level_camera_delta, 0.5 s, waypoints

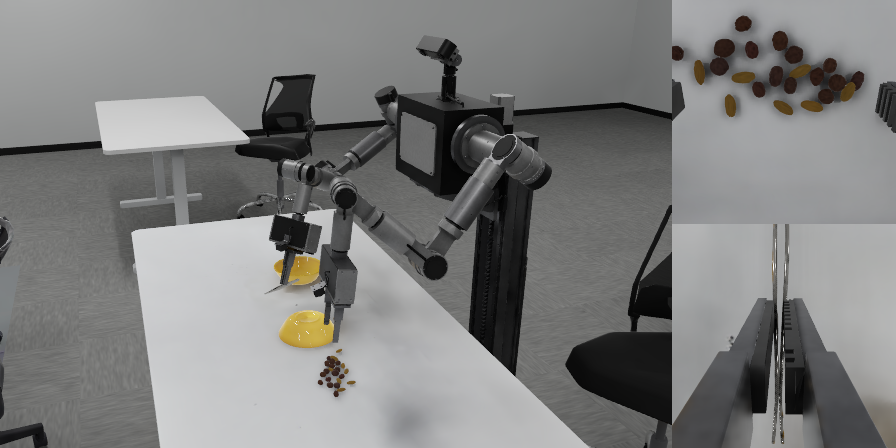R -145 800 1732, -22 93 -31, -69 7 72, 5. L -11 746 1358, -10 99 -4, -24 2 97, 80. Camera 869, 0 34 94, 100 0 0

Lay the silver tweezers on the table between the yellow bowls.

R538504442502509510495 L500499501500500500501
